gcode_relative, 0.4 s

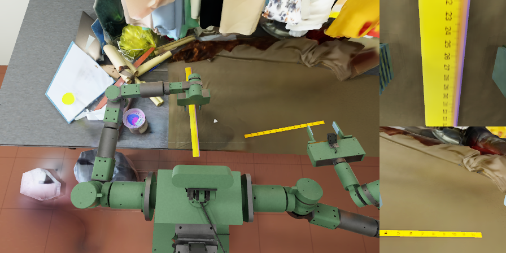R 261 -470 303, 92 0 -40, 12 -95 27, 86. L 451 20 31, -1 0 -100, 11 -99 0, 69. Camera -28 40 1119, 33 -1 -95, 2 -100 2

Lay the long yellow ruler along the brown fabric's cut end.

T2 G91 G1 X1.8 Y-1.4 Z-1.2 A0.0 B0.0 C0.0 S66.7
